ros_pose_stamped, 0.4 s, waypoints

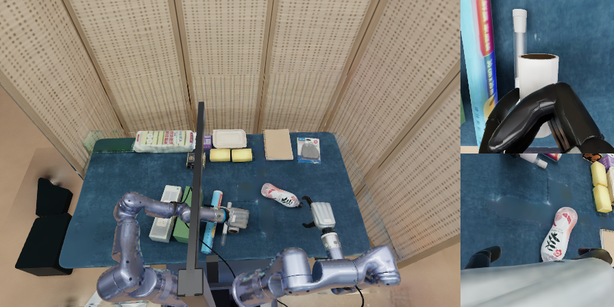R 307 -373 178, 39 53 -75, 89 -2 45, 97, tips -12 76 137, -18 158 142, -26 78 89, -36 77 70, -51 83 61. L 319 -80 62, 5 17 -98, -15 -97 -18, 45, tips 23 87 121, 42 126 140, 37 73 85, 46 78 65, 62 74 56. Camera -146 -46 1272, 57 -1 -82, -2 -100 0
right_pose: {position: {x: 0.3068, y: -0.3729, z: 0.1779}, orientation: {x: -0.621, y: -0.700, z: -0.350, w: 0.033}}
right_gripper: {position: 0.0969}
right_thumb: {thumb_x: -0.0123, thumb_y: 0.0759, thumb_z: 0.1369}
right_index: {index_x: -0.0177, index_y: 0.1581, index_z: 0.1416}
right_middle: {middle_x: -0.0256, middle_y: 0.0778, middle_z: 0.0893}
right_ring: {ring_x: -0.0360, ring_y: 0.0770, ring_z: 0.0697}
right_little: {little_x: -0.0512, little_y: 0.0834, little_z: 0.0605}
left_pose: {position: {x: 0.3186, y: -0.0798, z: 0.0622}, orientation: {x: -0.993, y: 0.075, z: -0.019, w: 0.088}}
left_gripper: {position: 0.0451}
left_thumb: {thumb_x: 0.0226, thumb_y: 0.0874, thumb_z: 0.1205}
left_index: {index_x: 0.0419, index_y: 0.1261, index_z: 0.1403}
left_middle: {middle_x: 0.0366, middle_y: 0.0734, middle_z: 0.0853}
left_ring: {ring_x: 0.0459, ring_y: 0.0778, ring_z: 0.0645}
left_little: {little_x: 0.0620, little_y: 0.0742, little_z: 0.0557}

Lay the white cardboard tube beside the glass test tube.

right_gripper: {position: 0.0970}
right_index: {index_x: -0.0177, index_y: 0.1582, index_z: 0.1416}
left_pose: {position: {x: 0.3141, y: -0.0801, z: 0.0375}, orientation: {x: -0.992, y: 0.091, z: -0.007, w: 0.086}}
left_gripper: {position: 0.0000}
left_index: {index_x: 0.0419, index_y: 0.1264, index_z: 0.1403}
